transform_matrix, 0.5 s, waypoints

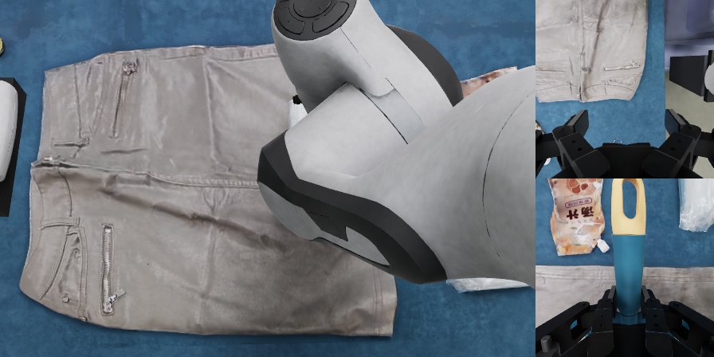R 464 -124 110, 2 -26 -96, -100 -4 -1, 25. L 327 246 315, 0 -1 -100, -100 2 0, 85. Camera 152 0 869, 34 0 -94, -1 -100 0
right matrix: 0.037 -0.999 0.016 0.464 -0.964 -0.040 -0.263 -0.124 0.264 -0.006 -0.965 0.110; gripper: 0.025
left matrix: -0.018 -1.000 0.000 0.327 -1.000 0.018 -0.009 0.246 0.009 0.000 -1.000 0.315; gripper: 0.085

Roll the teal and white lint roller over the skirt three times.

right matrix: 0.027 -1.000 0.003 0.471 -0.956 -0.026 -0.292 -0.031 0.292 0.005 -0.956 0.097; gripper: 0.000
